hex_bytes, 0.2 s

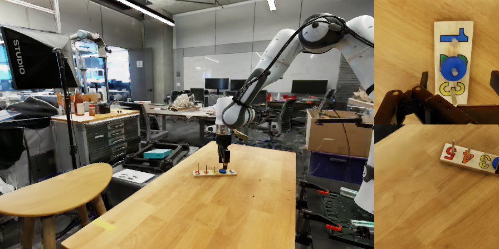R 179 405 937, 0 100 -1, 7 -1 -100, 78. Camera 453, 0 20 98, 100 0 0

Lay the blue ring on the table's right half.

80180485380080080011D
